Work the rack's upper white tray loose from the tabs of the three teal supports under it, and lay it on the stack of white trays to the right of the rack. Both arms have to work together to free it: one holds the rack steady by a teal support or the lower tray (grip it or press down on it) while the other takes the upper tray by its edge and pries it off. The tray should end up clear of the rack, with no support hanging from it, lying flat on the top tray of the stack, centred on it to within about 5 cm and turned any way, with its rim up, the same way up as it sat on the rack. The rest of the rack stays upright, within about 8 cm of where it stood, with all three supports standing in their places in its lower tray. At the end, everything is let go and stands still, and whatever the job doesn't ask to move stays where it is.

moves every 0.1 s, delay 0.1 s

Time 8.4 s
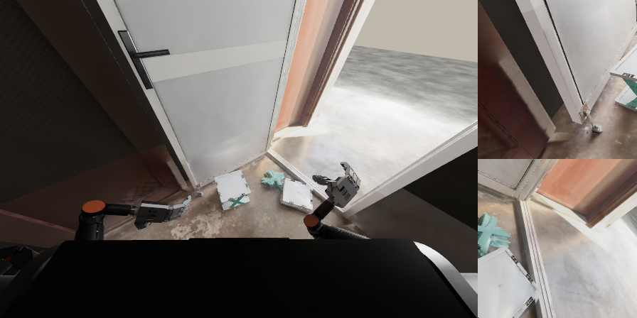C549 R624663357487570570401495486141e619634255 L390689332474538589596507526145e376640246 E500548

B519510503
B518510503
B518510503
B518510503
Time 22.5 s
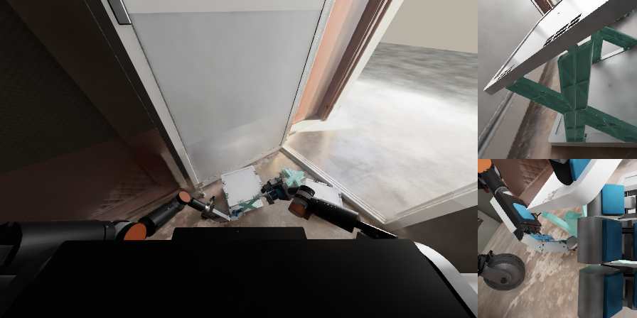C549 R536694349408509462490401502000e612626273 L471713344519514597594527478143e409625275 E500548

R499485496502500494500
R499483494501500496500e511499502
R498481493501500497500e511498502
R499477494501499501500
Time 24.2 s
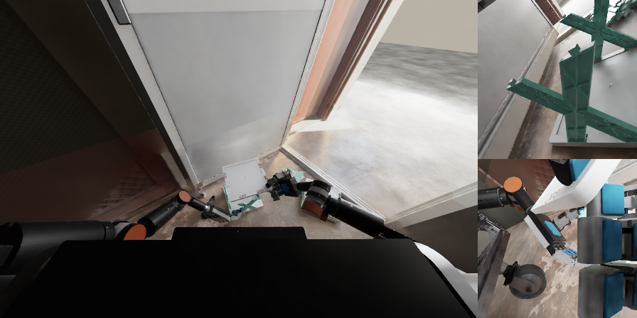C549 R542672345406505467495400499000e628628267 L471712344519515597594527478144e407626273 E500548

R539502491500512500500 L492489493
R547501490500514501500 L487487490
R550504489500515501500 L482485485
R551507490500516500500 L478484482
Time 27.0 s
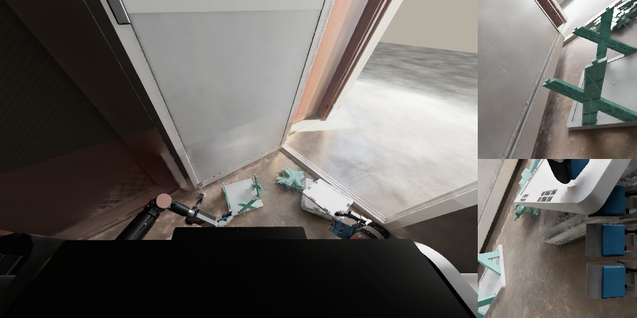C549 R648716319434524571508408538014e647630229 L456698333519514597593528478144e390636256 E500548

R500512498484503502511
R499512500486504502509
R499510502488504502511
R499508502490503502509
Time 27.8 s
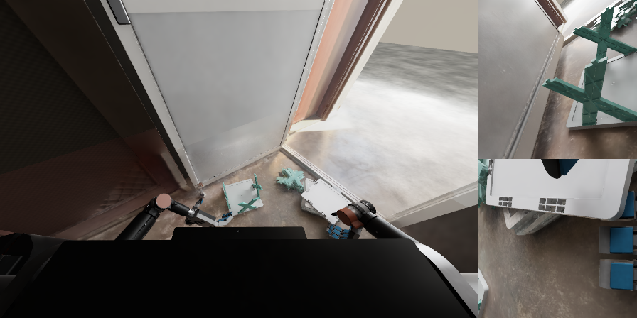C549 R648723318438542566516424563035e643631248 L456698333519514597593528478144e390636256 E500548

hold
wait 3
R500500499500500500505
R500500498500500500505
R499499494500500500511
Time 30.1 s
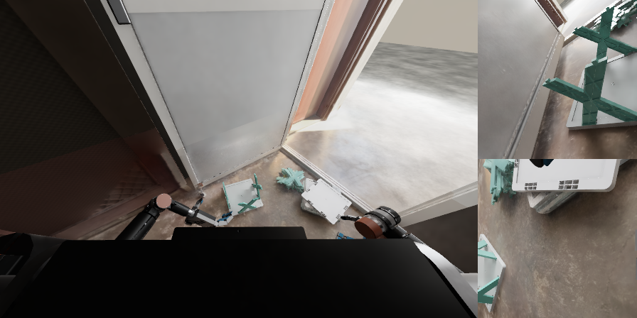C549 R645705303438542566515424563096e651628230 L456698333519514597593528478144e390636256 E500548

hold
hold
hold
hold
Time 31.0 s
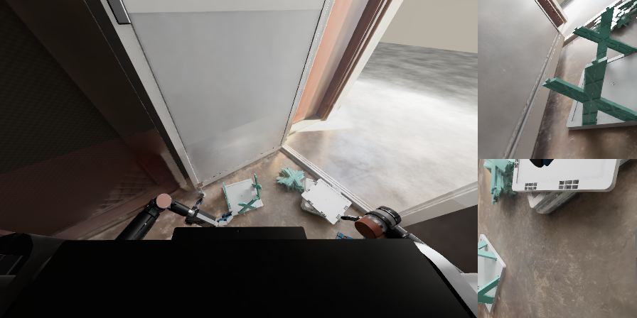C549 R645705303438542566515424563096e651628230 L456698333519514597593528478144e390636256 E500548

done
